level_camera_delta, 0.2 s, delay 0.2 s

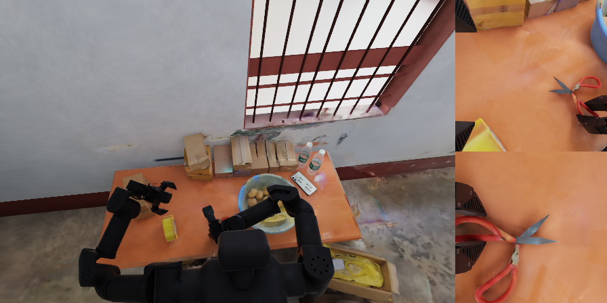R -72 1306 360, -10 97 22, 90 0 43, 36. L -296 1156 486, 35 91 24, -33 36 -87, 108. Camera 1336, -1 83 56, 100 1 0

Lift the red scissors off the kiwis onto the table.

R500511500500501500490 L507503499501503502500
